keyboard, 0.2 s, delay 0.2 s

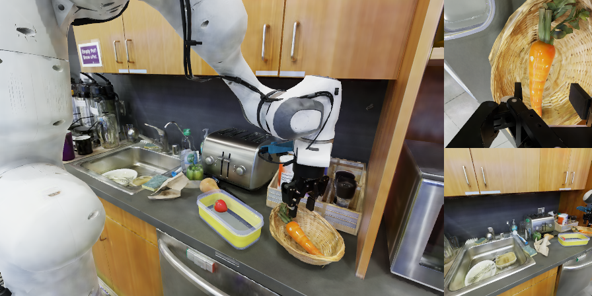R 218 354 501, 1 100 4, 90 -2 43, 56. Camera 483, 0 33 94, 100 -1 0

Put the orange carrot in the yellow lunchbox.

-
